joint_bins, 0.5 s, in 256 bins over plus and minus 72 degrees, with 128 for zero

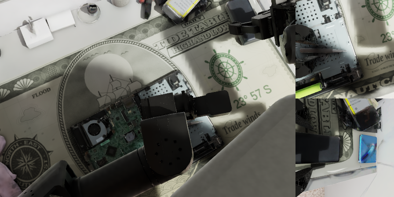R joints -3 -9 -13 -112 9 75 24, 463 -382 18, 57 -4 -82, -6 -100 0, 85. L joints -36 15 -83 -111 -54 74 -89, 263 -59 30, -4 -17 -98, -96 27 0, 24. Camera 162 67 870, 23 -10 -97, -41 -91 0

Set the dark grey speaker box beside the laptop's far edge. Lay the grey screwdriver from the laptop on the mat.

129 125 128 128 116 127 119 72 126 128 126 127 131 130 129 0
